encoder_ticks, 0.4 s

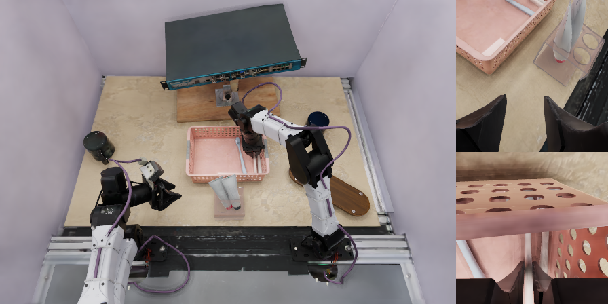R joints 33 127 97 -55 15 30, 356 -99 18, 19 -17 -97, 3 -98 17, 7. L joints 5 26 19 -31 59 19, 160 177 133, 47 -82 -34, -79 -56 25, 42. Camera -160 17 970, 48 -1 -88, 0 -100 1
2424,3488,3155,1417,2217,2386,7,2109,2348,2264,1696,2719,2264,42

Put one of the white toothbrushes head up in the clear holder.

2443,3465,3237,1328,2242,2411,0,2109,2348,2264,1696,2719,2264,42
